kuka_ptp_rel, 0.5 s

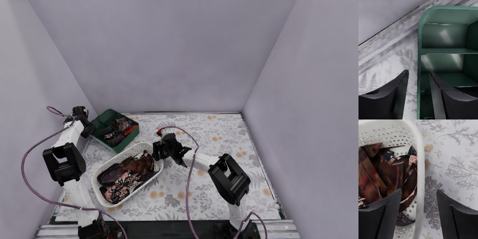R joints 42 114 73 8 -11 19, 370 82 84, 49 68 -54, 60 -72 -36, 53. L joints 19 130 115 -41 -18 -34, 510 521 95, 40 46 -79, 84 -53 11, 32. Camera -59 -36 854, 67 -2 -74, -2 -100 0

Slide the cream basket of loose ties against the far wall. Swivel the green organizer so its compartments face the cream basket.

R: PTP_REL {A1 0.22, A2 0.63, A3 -0.51, A4 1.17, A5 0.02, A6 0.05}
R: GRIP(38.4)
L: PTP_REL {A1 0.06, A2 0.82, A3 -0.37, A4 1.23, A5 -0.19, A6 -0.33}
L: GRIP(20.0)
